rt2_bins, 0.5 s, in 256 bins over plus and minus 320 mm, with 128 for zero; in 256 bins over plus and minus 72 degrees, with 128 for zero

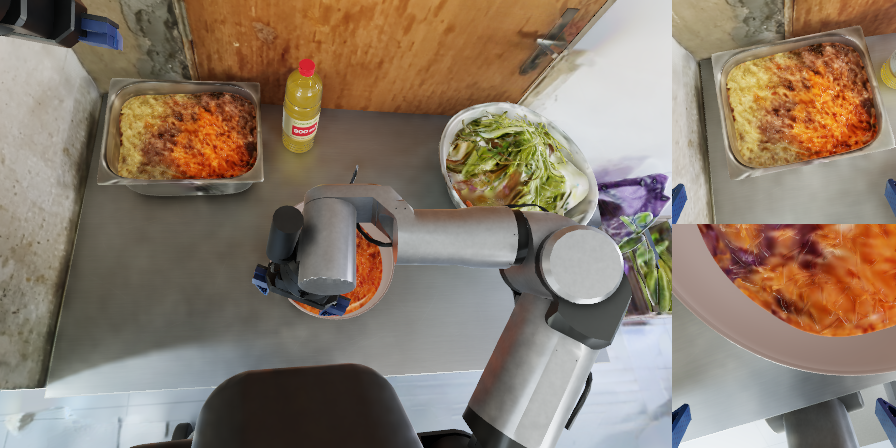R 267 -50 177, -8 9 -99, -38 -92 -6, 100. L 532 223 494, 56 -7 -82, -14 -99 -1, 101. Camera 145 -5 876, 36 -17 -92, -7 -98 16

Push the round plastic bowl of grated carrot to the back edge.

0 119 121 127 125 132 125 0 128 128 128 128 128 128 0
